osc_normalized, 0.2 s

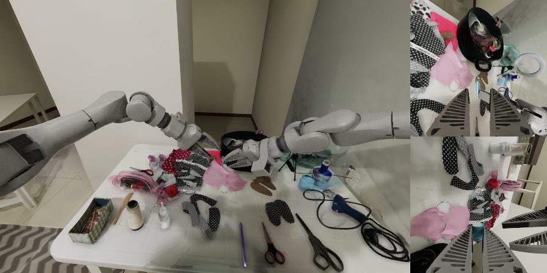R 438 -67 174, 43 64 -64, 0 71 70, 22. L 452 -3 219, 26 -69 -67, 0 -70 72, 46. Base. Camera -119 28 616, 87 0 -49, 1 -100 1

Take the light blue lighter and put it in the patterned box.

[0.000, 0.000, 0.000, 0.000, 0.000, 0.000, 1.00, 0.036, -0.077, -0.080, 0.000, 0.000, 0.000, 0.20, 0.000, 0.000, 0.000]
